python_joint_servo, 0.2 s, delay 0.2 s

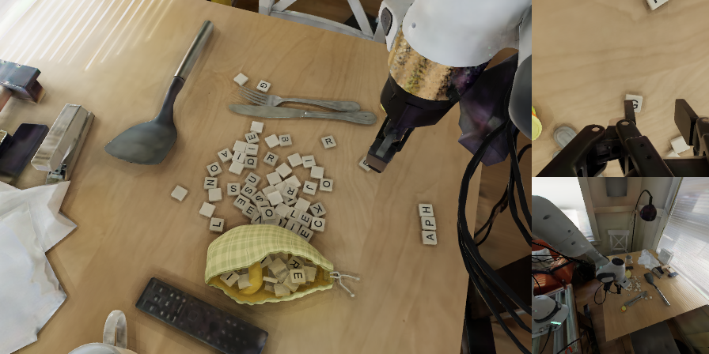R joints 3 15 -11 -141 8 157 16, 477 -74 67, 2 1 -100, 50 86 2, 39. Camera 620 214 539, 4 -45 -89, -100 -7 -1
arm.servo_j([0.057, 0.263, -0.199, -2.466, 0.146, 2.733, 0.274])
arm.gripper.move(0.039)

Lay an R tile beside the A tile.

arm.servo_j([-0.052, 0.376, -0.131, -2.329, 0.089, 2.699, -0.115])
arm.gripper.move(0.040)
